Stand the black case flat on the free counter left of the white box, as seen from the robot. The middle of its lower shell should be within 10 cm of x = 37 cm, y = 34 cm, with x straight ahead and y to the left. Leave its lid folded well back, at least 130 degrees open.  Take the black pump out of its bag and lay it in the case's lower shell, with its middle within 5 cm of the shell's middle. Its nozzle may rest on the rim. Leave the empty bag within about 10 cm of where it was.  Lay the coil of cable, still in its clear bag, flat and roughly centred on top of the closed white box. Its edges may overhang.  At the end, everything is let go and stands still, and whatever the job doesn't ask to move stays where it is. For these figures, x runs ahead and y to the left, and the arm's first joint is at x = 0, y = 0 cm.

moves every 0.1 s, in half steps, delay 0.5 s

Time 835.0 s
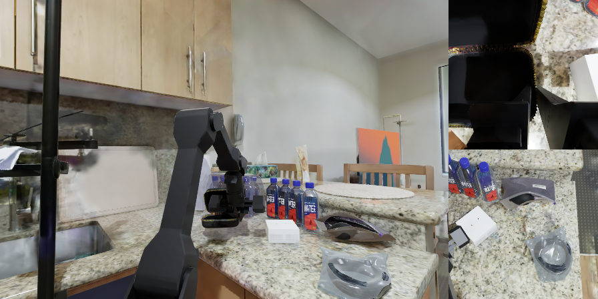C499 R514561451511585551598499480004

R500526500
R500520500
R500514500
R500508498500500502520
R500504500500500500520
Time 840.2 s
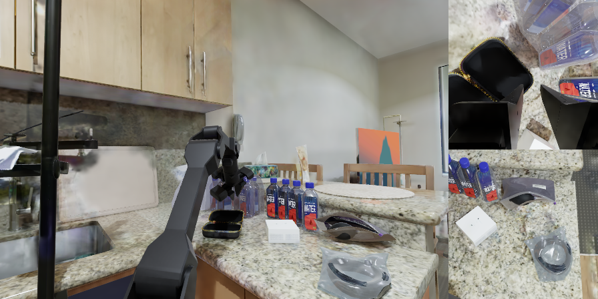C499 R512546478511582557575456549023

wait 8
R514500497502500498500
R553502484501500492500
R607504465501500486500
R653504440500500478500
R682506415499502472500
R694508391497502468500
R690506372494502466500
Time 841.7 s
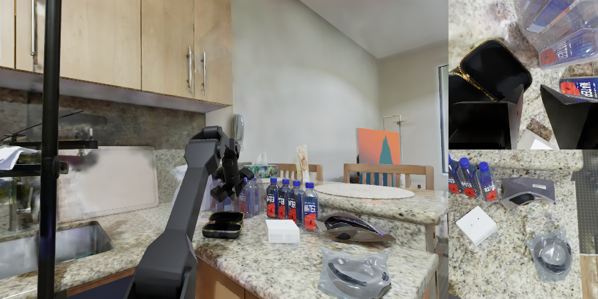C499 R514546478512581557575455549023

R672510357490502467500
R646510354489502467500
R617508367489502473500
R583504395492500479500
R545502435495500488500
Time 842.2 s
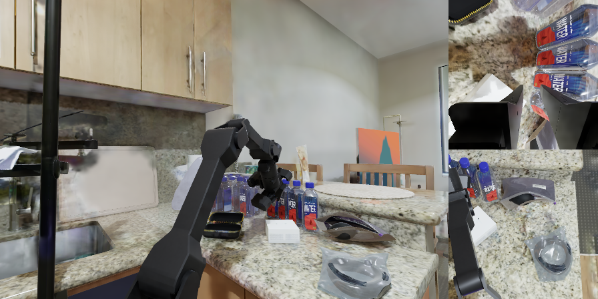C499 R555548458528578556565442549023

R515502474
hold
hold
hold
hold
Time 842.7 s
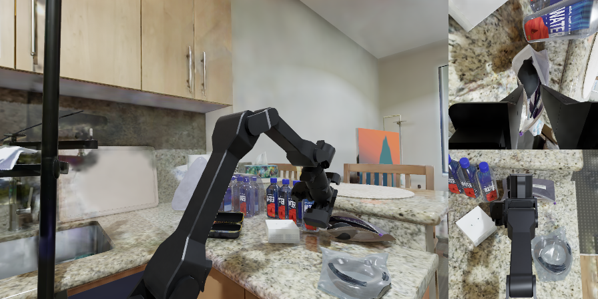C499 R585550426545574550551433554023

hold
R505506506
R511512513
R516514514
R516516514500498500500
R514518515
R514516515
R514516515500500500508
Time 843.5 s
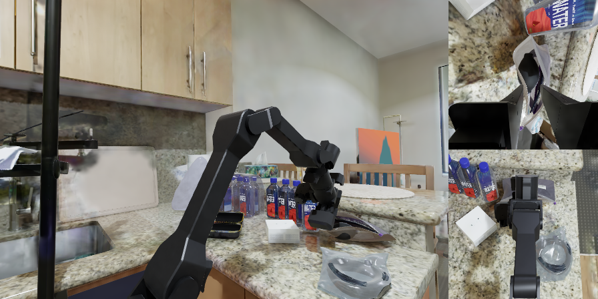C499 R586550425545574550550433554023

R514512517500500500508
R516514514500500500510
R514516515
R514518515500500500508
R512516515
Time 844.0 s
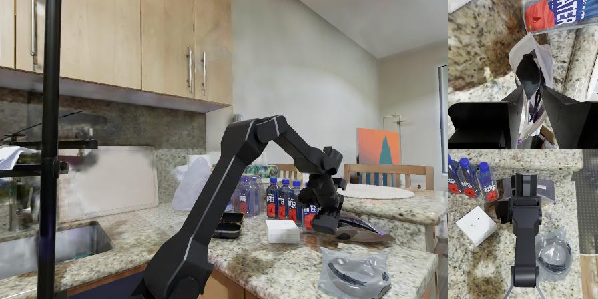C499 R590555429545574550550433554025

R513514511500500500506
R511514511
R507518509500500500512
R502522504500500500510
R504524504
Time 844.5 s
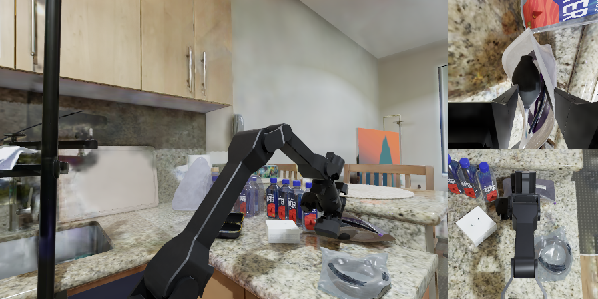C499 R593559433544574550550433555039

R502526502
R507520505
R509518507
R505512506500500500482
R500508502498500500482
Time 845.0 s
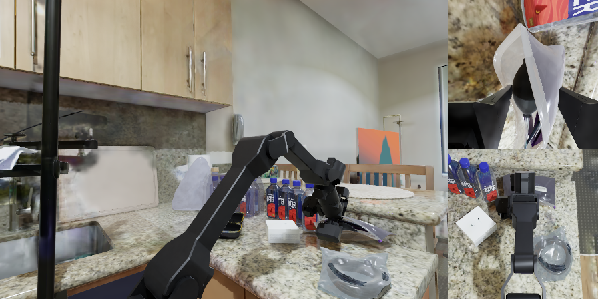C499 R595562435545574551550433555055

R498508500498500500489
R500504500500500500495
R500504498500500500495
R502502498500500500495
R495494494498500500505
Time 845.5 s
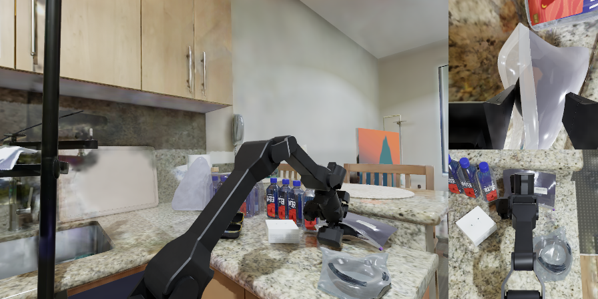C499 R596566436545574551549432554043

R491486489
R489478487
R489474489
R491474489
R491474487
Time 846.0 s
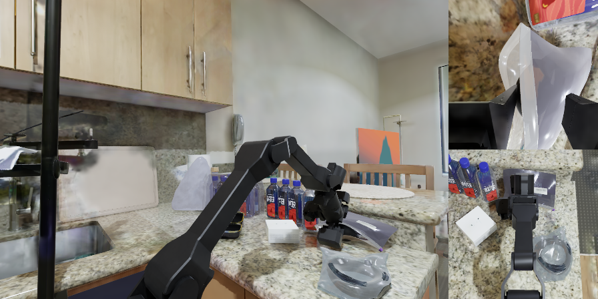C499 R596566436545573551549432554040

R489474489
R490474485
R488476485
R487476487
R486474485
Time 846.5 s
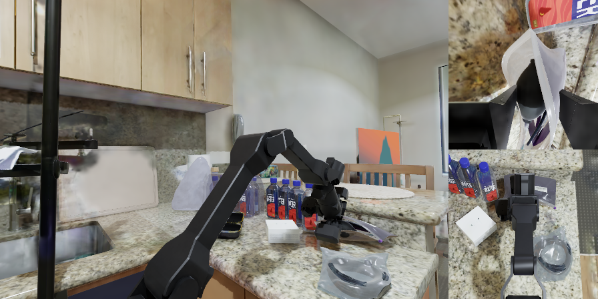C499 R593562433544574550550433555040

R486478483
R488478485
R486478485
R486478485
R486478483
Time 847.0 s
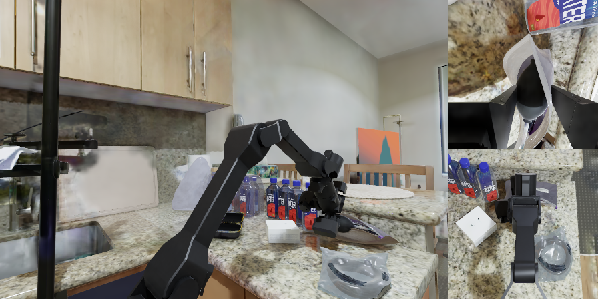C499 R590556430544575550550433555040

R491486491
R496492498
R500496500
R500496500
R500496502
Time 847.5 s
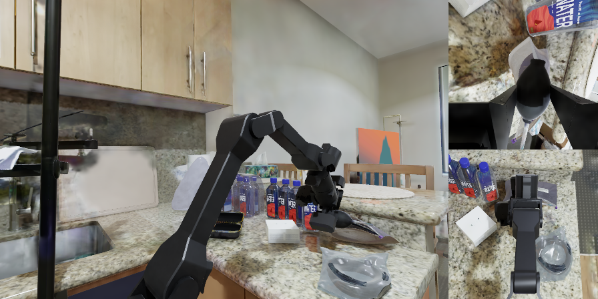C499 R587552426544574550550433555040

R500496500
hold
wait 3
R487500511500498502500
R450502539496490504500
R399504575493478507500
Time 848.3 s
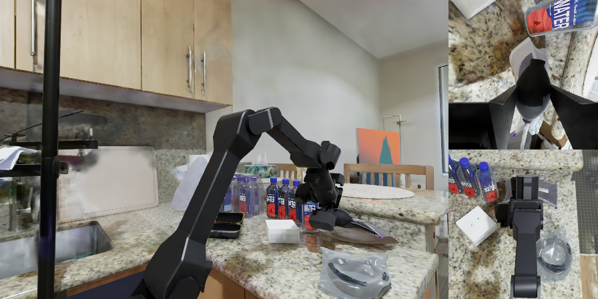C499 R586550425545574550550433555040

R348506600489466509500
R308508605485460510500
R281506597483456510500
R265506577483454508500
R266506553481454508500
R282504529483456506500
R314504509484462504500
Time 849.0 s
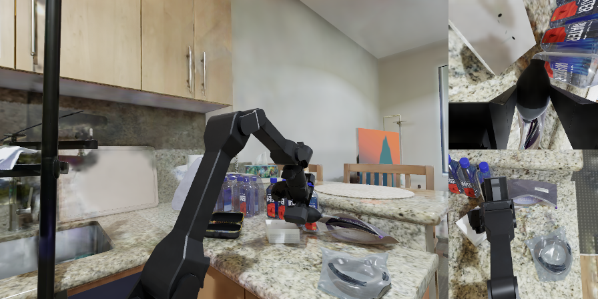C499 R563551440531579552542439567040

R359500497488472499500
R415500495492484499500
R470500497496494500500
R496498500
hold
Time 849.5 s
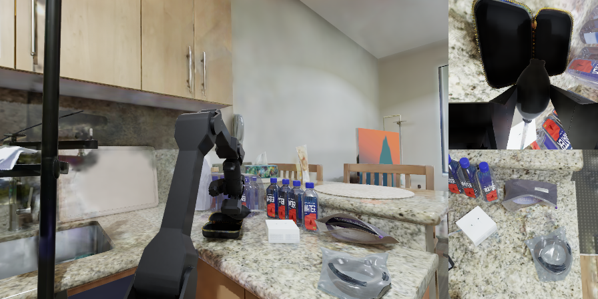C499 R507552455506588547515453587040

hold
hold
hold
hold
R500510502500502500500
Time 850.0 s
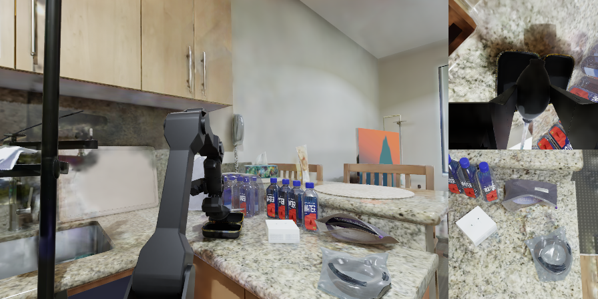C499 R493552454502590543506457590040

R500522502
R500526502500504500500
R500526504500506500500
R500526504
R500526502500504500500
R500528502
R498526502
R500526502
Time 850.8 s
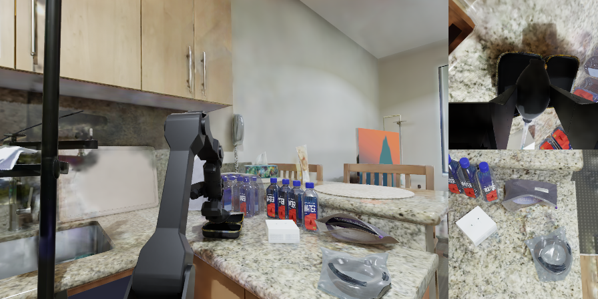C499 R493556455502590543507457590040

R500526500
R500520500
R500512500
R498506500500500500517
R498502500500500500517
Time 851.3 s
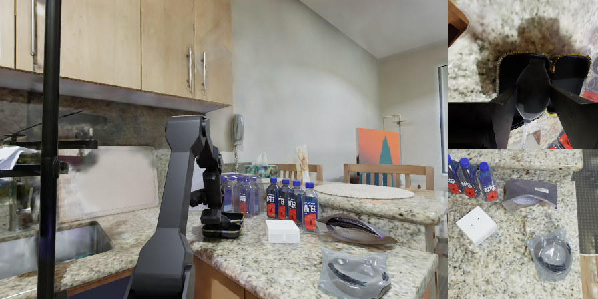C499 R493562455503590543509457590040

R500502498500500500510
hold
hold
hold
hold
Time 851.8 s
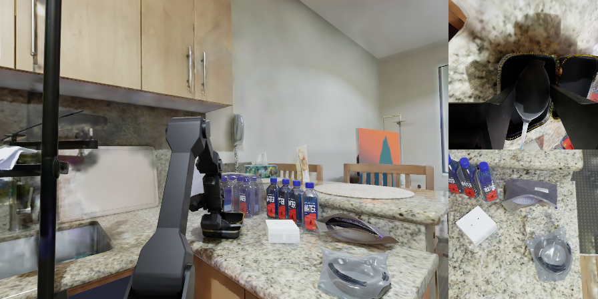C499 R493565455503590543509457590053

hold
R500488496
R499478490
R499474488
R499474488
R499474490
R501474490
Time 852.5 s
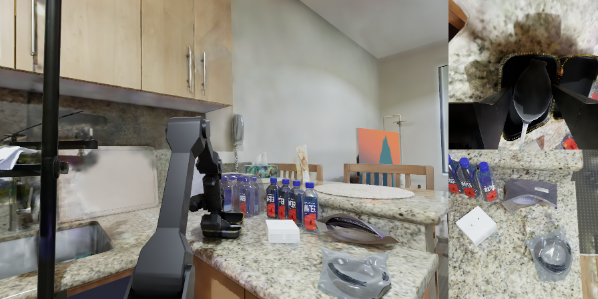C499 R493565455503590543509457590055

R499472494
R500472498
R500482500
R500494500
hold
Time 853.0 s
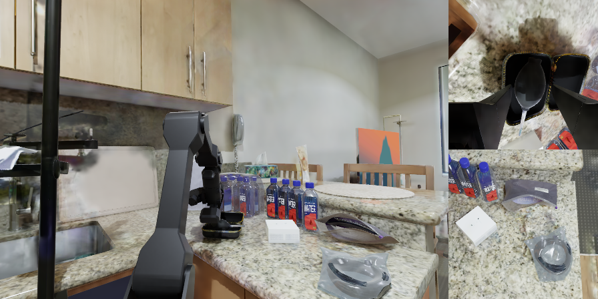C499 R493559452503590543509457590055

hold
hold
hold
R512500497498504500500
R545502483496512500500
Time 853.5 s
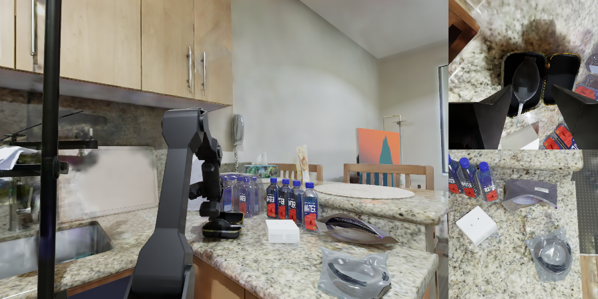C499 R493555452503590543509457590055

R591506464494522501500
R630508440490534503500
R654510414488542503500
R667512388486548505500
R669514364485552508500
R657512345485554508500
R639510331487556509500
R614510325487556511500
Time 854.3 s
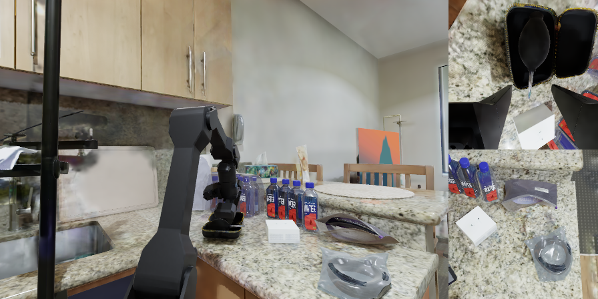C499 R512556443510592537526462589055

R589510332489552511500
R563508349491544511500
R543508371493538509500
R524504403495528507500
R510502443496518504500
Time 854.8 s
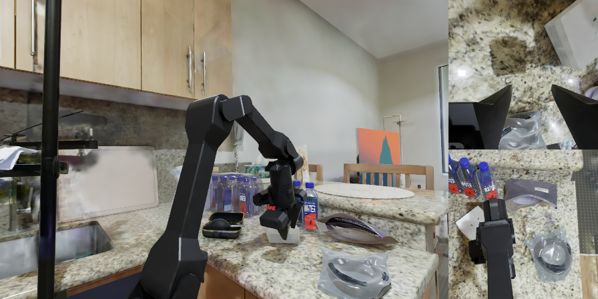C499 R550558407516597519566475571055

R506498477500506502500
R500500496
hold
hold
hold
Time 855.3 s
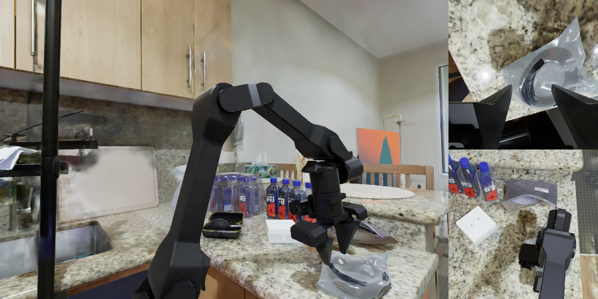C499 R562559375513599508587485546055

hold
R502510500
R502520500
R502526502
R502528502
R504528500498500500496
R504528500
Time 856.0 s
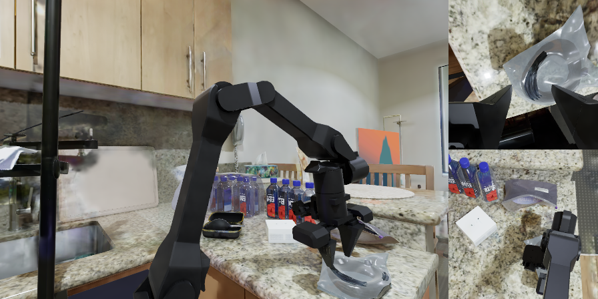C499 R562559373513599507588485545055

R502526502498498500495
R502526502
R504522502
R504522502
R502512500500502500460
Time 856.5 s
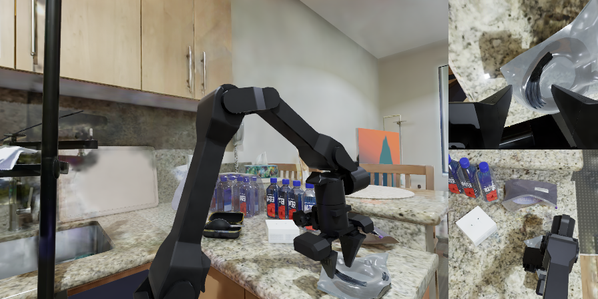C499 R563566373513599507588485545051

R500506500500500502460
R500500500500500500466
R500500500500500500483
R500500500500500500483
R500500500500500500483
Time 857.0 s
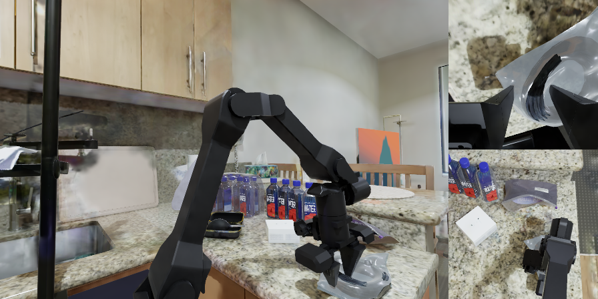C499 R563571374513599507588486546041

R500490498
R500480500
R500474500
R502472500
R500474500
R500472500
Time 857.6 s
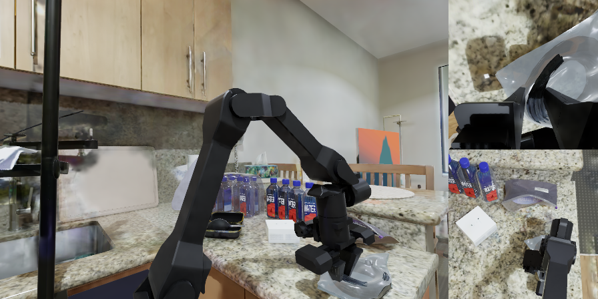C499 R563571374512599507588486546018

R500472502
R500472500
R500472500
R500472500
R502472500
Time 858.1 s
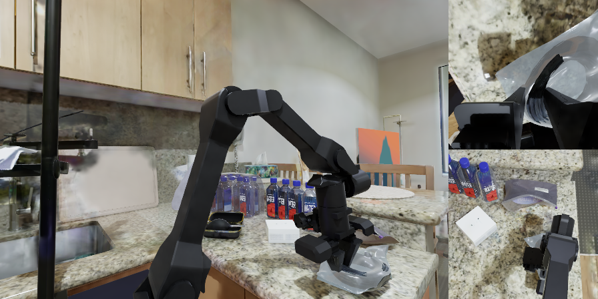C499 R563566374512599507588486546018

R500474500
R502482500
R500494500
hold
hold
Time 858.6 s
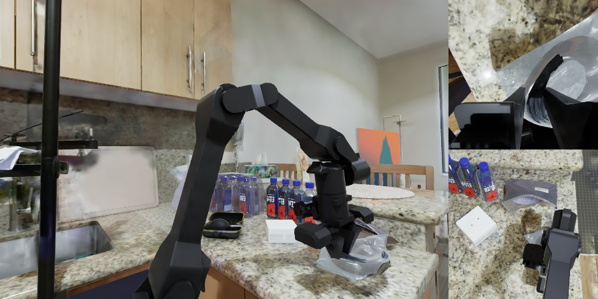C499 R563559374512599507588486546018

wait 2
R503498510500498500490
R506494534500492500490
R505490566502484500490
R502490596500478500490
R495490621500472500490
R482490639500468500490
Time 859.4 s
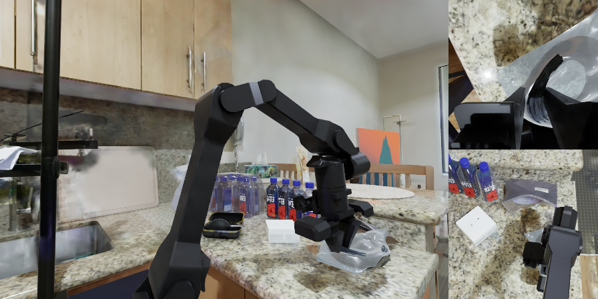C499 R563557374512599507588486546018

R467494648502464500490
R455498647500466500490
R442504639500466500490
R434504623500470500490
R436506601500474500490
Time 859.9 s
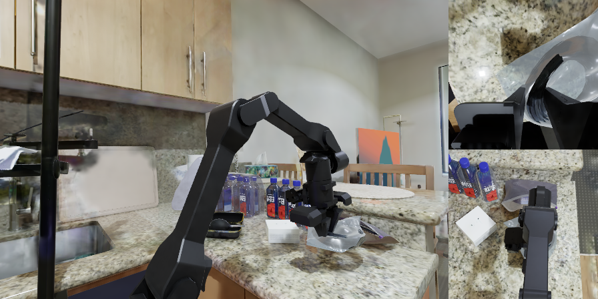C499 R564555395511599509578486561018

R447506574500480500490
R466504542500488500490
R488502517
hold
hold
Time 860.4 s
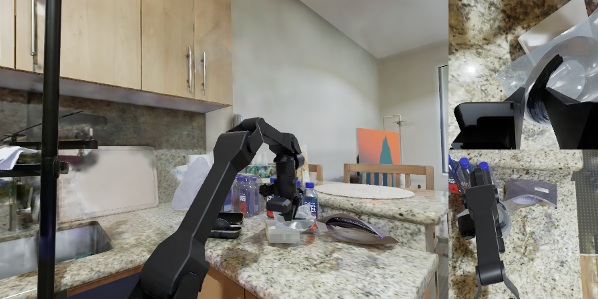C499 R551556429508599511558486580018

hold
hold
hold
hold
R500508498
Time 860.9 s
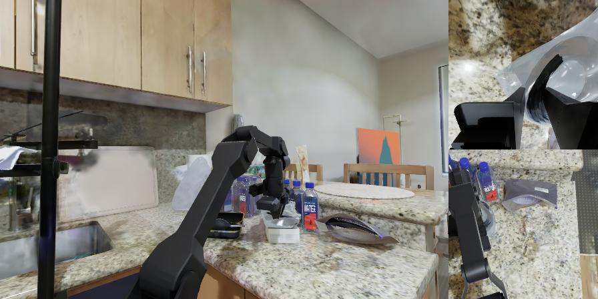C499 R545557437507599512552486584018

R500518500
R500518500
R500510502
R498506500500500500533
R500504498500500500533
R500504498500500500529
R500502500500500500508
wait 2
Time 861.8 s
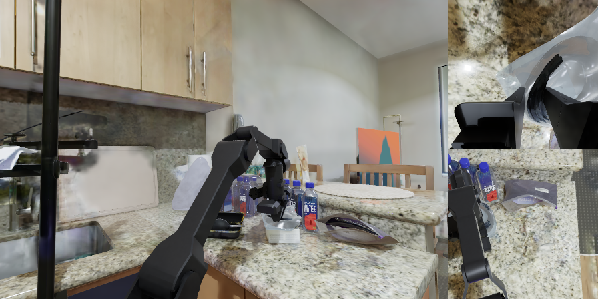C499 R545559437507599512552486584019

hold
hold
R500488498
R500476498502500498500
R498470500504500498506
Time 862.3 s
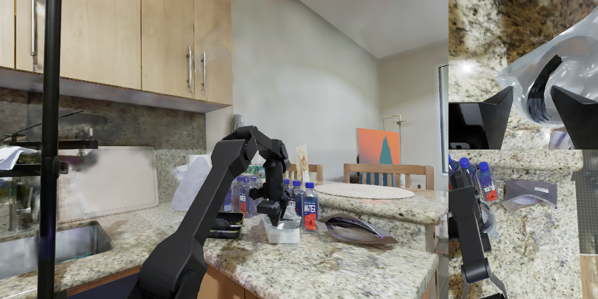C499 R545560437507599513552486584050

R500472500506500497506
R500472500506500497507
R498472498504500498500
R498472496506498495509
R495472494508500495507
R495476490508500495511
R495474490510500495506
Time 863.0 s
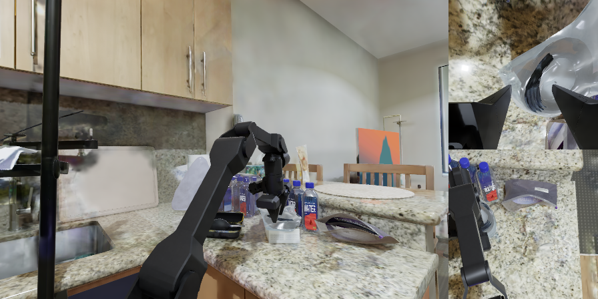C499 R545555437508599514552483584056

R495486494506500497505
R500496496
hold
hold
hold
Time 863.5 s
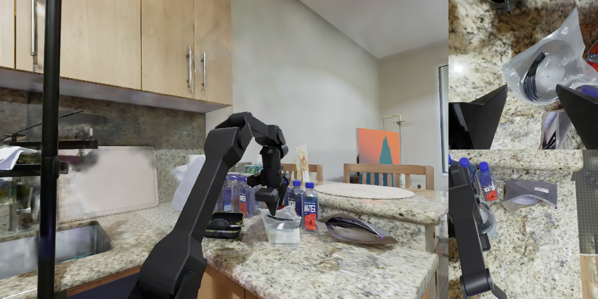C499 R544547436512597521551476583070

hold
hold
hold
hold
hold
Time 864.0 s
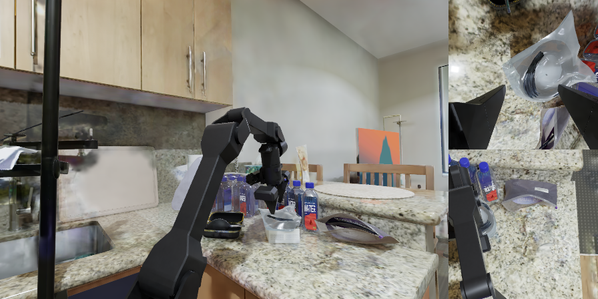C499 R544546435513597522551474582073

hold
hold
hold
hold
hold
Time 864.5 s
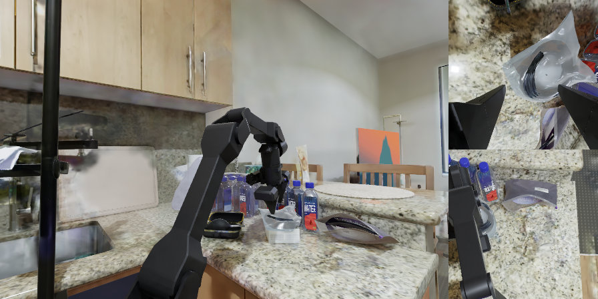C499 R544546435513597522551474582073

hold
